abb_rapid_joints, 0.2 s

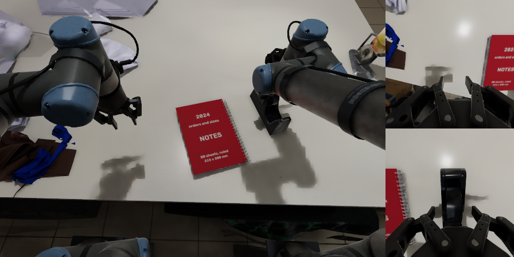R joints -76 -109 -107 -54 90 -3, 571 -301 82, 0 0 -100, 29 -96 0, 86. L joints -82 -79 -120 -73 90 -10, 391 220 195, -4 -1 -100, 28 -96 0, 53. Camera 87 4 744, 47 1 -88, 2 -100 0
T_ROB_R: MoveAbsJ [-75.7,-109.1,-106.7,-54.3,90.1,-3.3], vmax, fine, tool0;
T_ROB_R: g_MoveTo 86.3;
T_ROB_L: MoveAbsJ [-82.4,-78.9,-120.1,-73.3,89.7,-9.5], vmax, fine, tool0;
T_ROB_L: g_MoveTo 53.4;

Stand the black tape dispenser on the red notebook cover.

T_ROB_R: MoveAbsJ [-75.7,-109.5,-107.1,-53.6,90.0,-3.3], vmax, fine, tool0;
T_ROB_R: g_MoveTo 86.4;
T_ROB_L: g_MoveTo 54.2;
